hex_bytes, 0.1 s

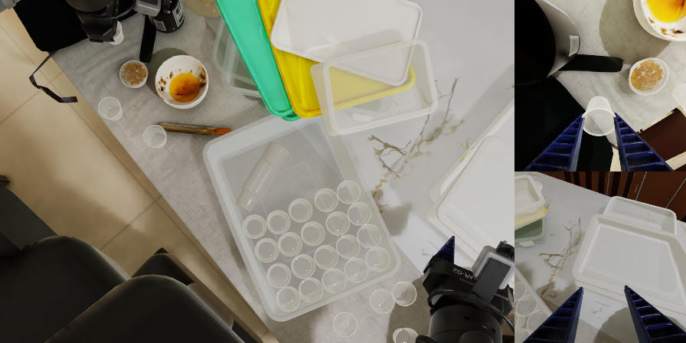R 336 789 -1, 36 61 70, 91 -9 -39, 55. L -276 894 413, 0 100 0, -5 0 -100, 40. Camera 965, 0 99 15, 100 0 0

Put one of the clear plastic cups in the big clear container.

80080080080080080076B8048037B5800800800A3C
